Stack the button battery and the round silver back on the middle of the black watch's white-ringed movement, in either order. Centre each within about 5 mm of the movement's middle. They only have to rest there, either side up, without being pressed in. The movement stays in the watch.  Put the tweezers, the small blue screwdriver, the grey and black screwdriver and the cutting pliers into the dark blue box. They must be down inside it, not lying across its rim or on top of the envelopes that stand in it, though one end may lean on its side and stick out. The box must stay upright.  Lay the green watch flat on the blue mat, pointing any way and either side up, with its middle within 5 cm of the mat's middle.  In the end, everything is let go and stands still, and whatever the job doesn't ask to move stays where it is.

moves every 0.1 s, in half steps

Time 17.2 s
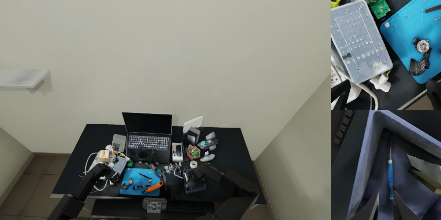C546 R550798349500600496449504586018e604720318 L403785365522594526577500436099e356736284

R437402519508504500500
R392460508506510500500
R359506488498506502500
R347510488500504502500
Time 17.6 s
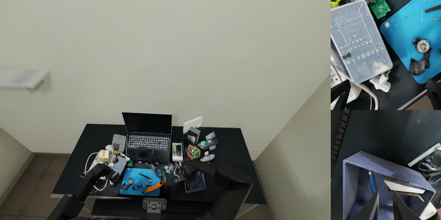C546 R531790352501600500459501591018e596716328 L403785365522594526577500436099e356736284

R355508492500508502500
R357512488498508502500
R357516486496510502500
R359518490496512502500e381516558
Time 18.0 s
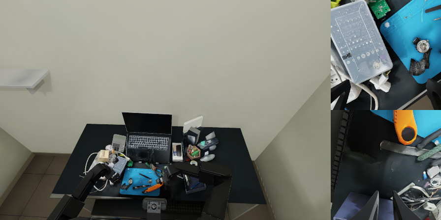C546 R503792351500600500467500594018e576723339 L403785365522594526577500436099e356736284

R364518495498512502500e375504553
R370514503502510498500
R366506511502514498500
R362510507500516500500e363500525
